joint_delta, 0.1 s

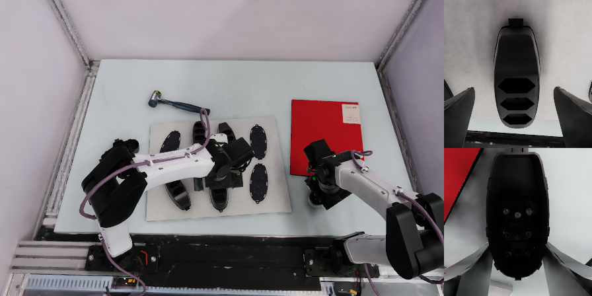R joints 20 76 38 -49 21 78, 192 -271 31, 17 -33 -93, -86 -51 2, 54. L joints -55 103 69 -47 -18 -60, 215 45 51, 34 6 -94, 12 -99 -2, 87. Camera -160 21 945, 49 1 -87, 2 -100 0

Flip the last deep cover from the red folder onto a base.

R497445604362469480459 L518448559449535522499
